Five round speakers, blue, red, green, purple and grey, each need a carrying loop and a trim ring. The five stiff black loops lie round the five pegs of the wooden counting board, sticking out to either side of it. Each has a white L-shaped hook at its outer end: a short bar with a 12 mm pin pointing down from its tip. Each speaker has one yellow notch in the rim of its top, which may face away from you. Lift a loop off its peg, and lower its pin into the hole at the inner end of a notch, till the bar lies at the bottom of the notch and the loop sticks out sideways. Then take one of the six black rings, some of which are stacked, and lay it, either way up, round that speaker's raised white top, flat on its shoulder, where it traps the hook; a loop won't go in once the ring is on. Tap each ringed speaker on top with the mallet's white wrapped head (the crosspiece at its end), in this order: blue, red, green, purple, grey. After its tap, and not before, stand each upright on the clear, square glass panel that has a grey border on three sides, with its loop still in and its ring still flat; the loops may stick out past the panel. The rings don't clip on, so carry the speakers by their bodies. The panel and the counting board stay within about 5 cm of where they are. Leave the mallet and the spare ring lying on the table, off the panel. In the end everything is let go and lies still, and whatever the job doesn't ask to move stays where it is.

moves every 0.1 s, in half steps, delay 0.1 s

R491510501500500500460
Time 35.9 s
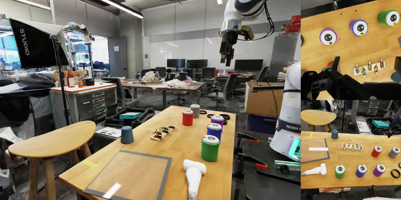C513 R601506462488598485434481428082e691443384

R482520503501498498460
R461542504503498499460
R444558505503496497468
R451550501503498499478
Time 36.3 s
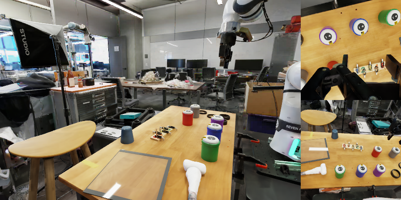C513 R598510463488598486434482427049e689441386

R445556501501498498488
R441558502503500499500
R432566504503500499500
R446552500
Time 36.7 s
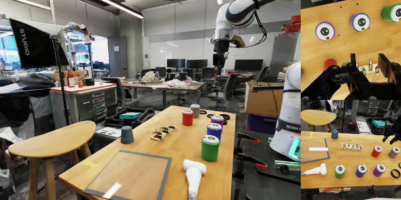C513 R590519464490599488436484425036e684438390

R443554501501500498500
R441556502503500499500
R432564504503500499500
R443554501
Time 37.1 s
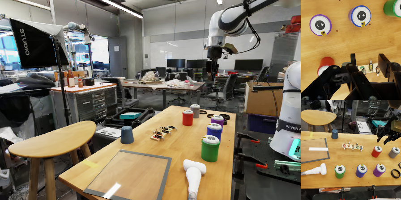C513 R581529464491599490437487423036e676435396

R441558500501500498500
R438562503501500498500
R432566504503500497500
R442554503
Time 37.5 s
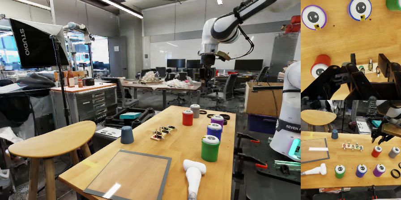C513 R575537465493599491438488422036e669433400

R438556503
R433556506501500498500
R426560510503500499500
R434550509
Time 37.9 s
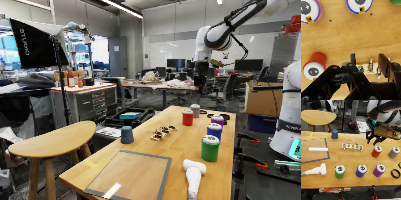C513 R566547465494600493439491421036e658432406

R432554508501500496500
R428556509
R421564511503500499500
R434552509
